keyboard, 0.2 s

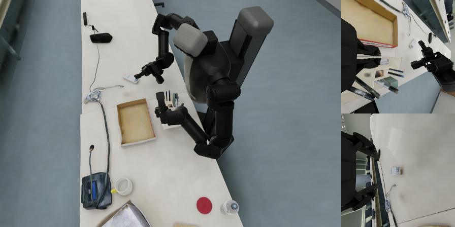R -261 1072 1047, -67 62 42, -53 0 -85, 92. L -74 1053 699, -16 70 69, 98 0 22, 3. Camera 1208, 0 85 53, 100 0 0

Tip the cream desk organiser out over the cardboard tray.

L> x3
